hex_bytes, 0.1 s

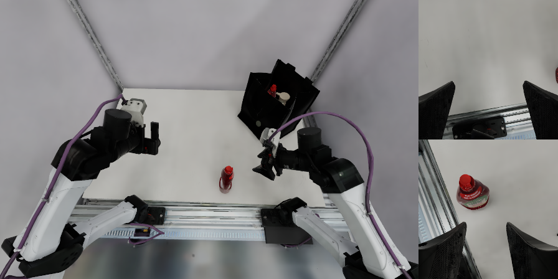R 166 590 261, -77 53 36, 43 1 90, 54. L -219 533 322, 14 63 76, 98 1 -19, 86. Camera 855, 0 86 52, 100 0 0

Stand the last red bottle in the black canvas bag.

7E27CF8128238017E25D5800800800800800800000
